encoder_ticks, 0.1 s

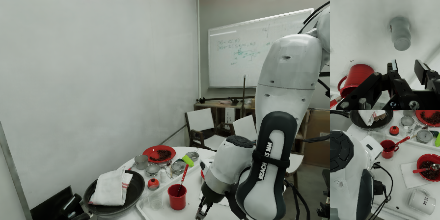R joints 15 48 -2 -125 11 194 -1, 584 106 120, 37 2 -93, -7 100 -1, 30. Camera 396 561 647, 55 -80 -24, -83 -55 -6
2215,2593,2031,622,2172,4261,2035,30

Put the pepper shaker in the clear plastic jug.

2221,2571,2033,566,2185,4299,2051,30
